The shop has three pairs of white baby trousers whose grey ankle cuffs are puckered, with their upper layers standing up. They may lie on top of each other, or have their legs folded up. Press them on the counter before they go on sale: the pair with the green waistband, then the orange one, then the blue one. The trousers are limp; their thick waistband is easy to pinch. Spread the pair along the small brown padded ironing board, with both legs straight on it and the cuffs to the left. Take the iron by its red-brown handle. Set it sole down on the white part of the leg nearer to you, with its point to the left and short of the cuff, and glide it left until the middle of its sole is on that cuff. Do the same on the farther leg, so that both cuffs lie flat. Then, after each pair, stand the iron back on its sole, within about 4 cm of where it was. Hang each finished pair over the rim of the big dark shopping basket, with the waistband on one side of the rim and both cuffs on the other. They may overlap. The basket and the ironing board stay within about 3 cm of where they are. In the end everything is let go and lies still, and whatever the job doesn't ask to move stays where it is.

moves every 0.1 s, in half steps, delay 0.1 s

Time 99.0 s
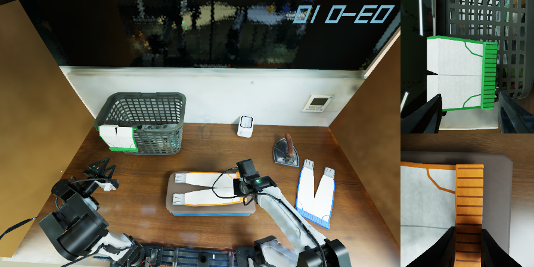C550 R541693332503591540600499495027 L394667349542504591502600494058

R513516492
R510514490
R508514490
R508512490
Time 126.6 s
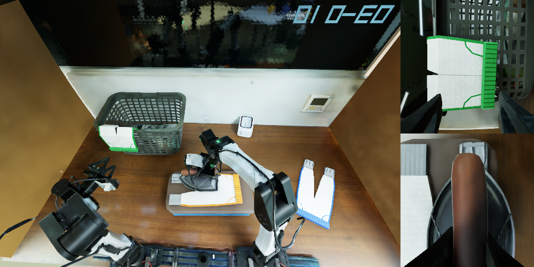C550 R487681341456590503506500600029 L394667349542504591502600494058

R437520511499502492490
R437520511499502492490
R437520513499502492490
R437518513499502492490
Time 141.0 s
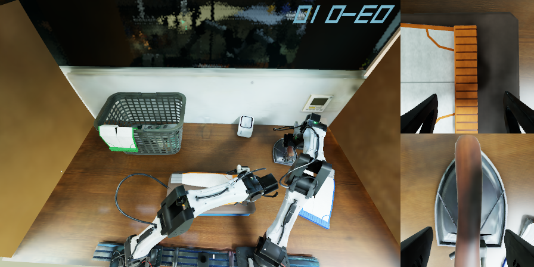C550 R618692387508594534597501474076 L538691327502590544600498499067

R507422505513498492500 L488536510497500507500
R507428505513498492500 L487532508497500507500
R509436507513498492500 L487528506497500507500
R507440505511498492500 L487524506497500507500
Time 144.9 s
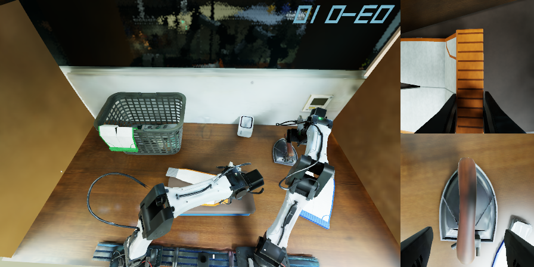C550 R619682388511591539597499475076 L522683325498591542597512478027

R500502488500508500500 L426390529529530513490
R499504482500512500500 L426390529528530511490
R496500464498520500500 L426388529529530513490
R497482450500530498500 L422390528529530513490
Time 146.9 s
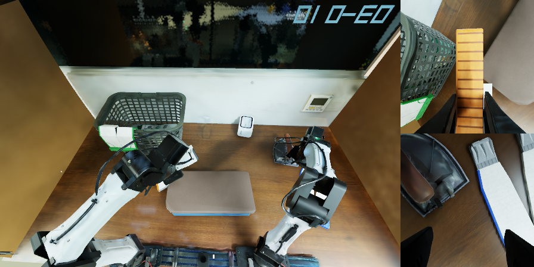C550 R618686356532592521556499417076 L470636331509580560547550427027

R504488430501544492500 L453386520542526509490
R503490422501548494500 L456382528548524508490
R500490431501542494500 L459390523544520507490
R500490427501544492500 L456386518546520508490
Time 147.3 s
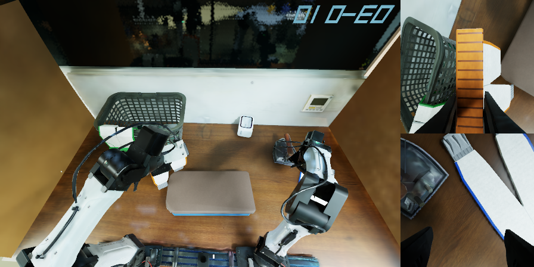C550 R619686347536592514538499408076 L464626336514572568536561429027

R499492423499546492500 L455380520550522508490
R500494429499540494500 L460388513546518506490
R500492429499544492500 L459384509546520508490
R499494421499546492500 L460378513550522510490
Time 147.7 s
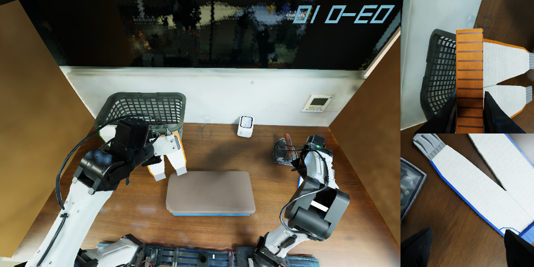C550 R618687339538592506520499402076 L459617341519561577527572436027

R498494429499540492500 L463386508546518508490
R500494427499542492500 L466384502546520510490
R497496423499544492500 L466376504550522510490
R498498429499540492500 L469382499548518506490
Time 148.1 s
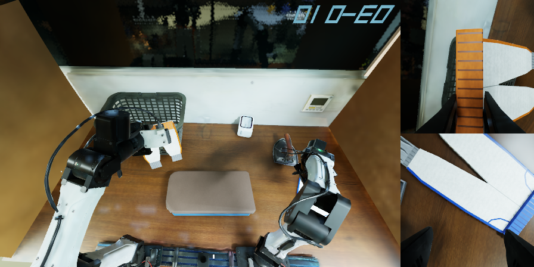C550 R618687330539592499501498400076 L454608347524549584520582446027

R498506429499542492496 L473384499546520508490
R497516425499544492500 L474380502548522510490
R496516432497538492500 L476386500544520509490
R496520432496538490493 L480390499544522511490
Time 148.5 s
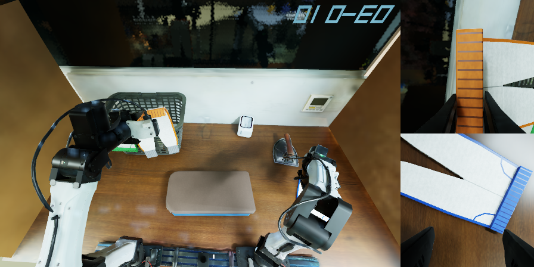C550 R618690321537592491482497402072 L448597352531534589514591460027

R496522432498538490493 L482390499544522511490
R497522436498536490500 L483392497544518511490
R498516441498532490494 L488400490540518509490
R499512449498528490494 L489408486536514510490
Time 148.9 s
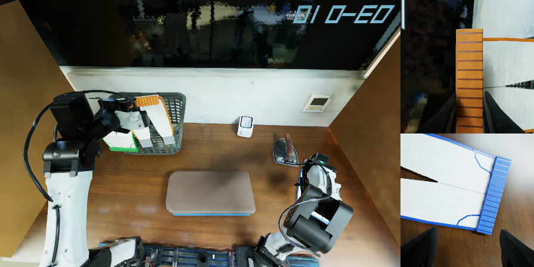C550 R617696312534592483464496407063 L444587358540520589508596475027

R498510454498524490500 L489412484534512508490
R499508458498520490500 L493418481532510509490
R497504462498518490500 L492424479530506507490
R498502466496516490500 L494428477528504507490
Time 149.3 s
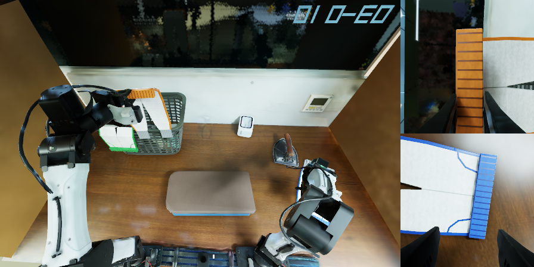C550 R617698308532592480455496411061 L442583360545514588505598482027

R498500468496514490500 L494430477525502506490
R498502468496512490500 L492430477525500506490
R498504466497512492500 L490432479525500506490
R498502468497512492500 L490434479523498506490
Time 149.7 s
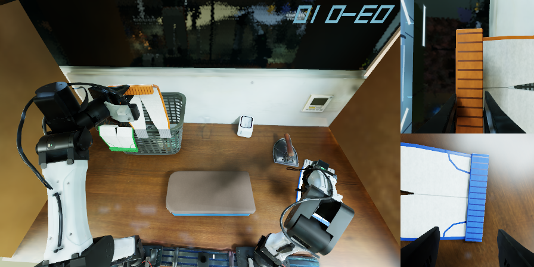C550 R617700306532592478450496413061 L441580361549509587504599487027

R499498472496508490500 L494440477521498506490
R498496478496506490500 L496442474519496505490
R498496478497504492500 L495444472519494505490
R499494480497504492500 L495446472519494505490
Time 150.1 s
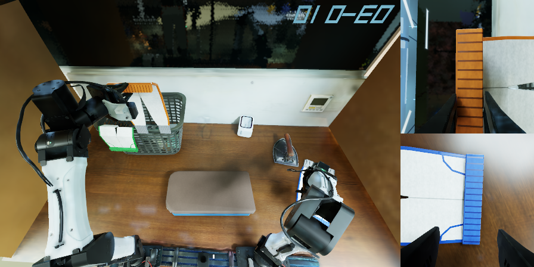C550 R617700305531592477448497415061 L441578362551508586503599489027

R499494480497504492500 L493446473517492505490
R499494484497502492500 L493448473517492505490
R500496490497502494500 L494456477515492504490
R501498494 L495476485509494503490
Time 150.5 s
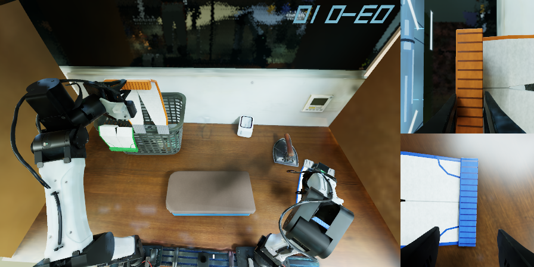C550 R617700302533591476446497416061 L441574360550505586502600494027

L496482487506494501490
L496486489504496501490
L499490492
L499494496
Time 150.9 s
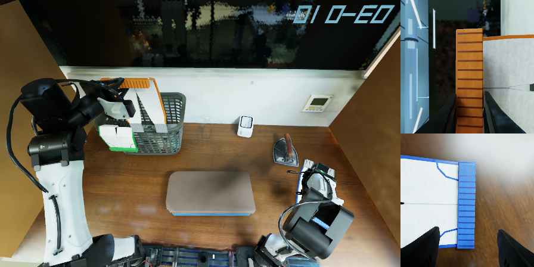C550 R617699302534590475446497416061 L440572358548502587501600497027

hold
L500504502
L500504502
L500504502
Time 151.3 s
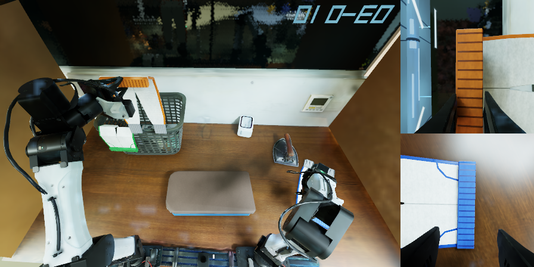C550 R617699302534590475446497416061 L440571358548502588501600497027

L500504502
L500504502
L500504502
hold
